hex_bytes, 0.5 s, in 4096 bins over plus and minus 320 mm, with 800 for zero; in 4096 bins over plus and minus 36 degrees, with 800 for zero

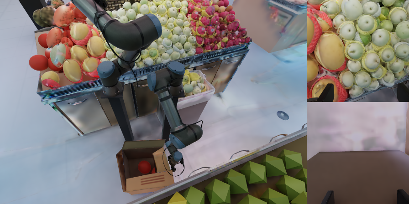R 172 1565 347, -11 99 -3, 26 0 -97, 87. L -381 422 1107, -1 88 47, 100 0 3, 88. Camera 1891, 0 80 59, 100 0 0

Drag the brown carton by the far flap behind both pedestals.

7717EC80F800800800000800800800800800800000
